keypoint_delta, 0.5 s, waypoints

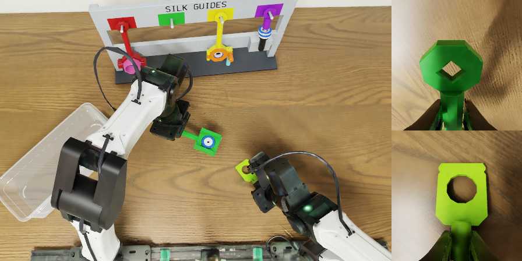R 169 876 149, -28 87 40, 82 1 57, 15. L -43 821 275, 19 98 -8, 39 0 92, 14. Camera 904, 0 95 32, 100 0 0

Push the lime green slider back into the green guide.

R510427571457483461415483458 L500500500495501487505500512
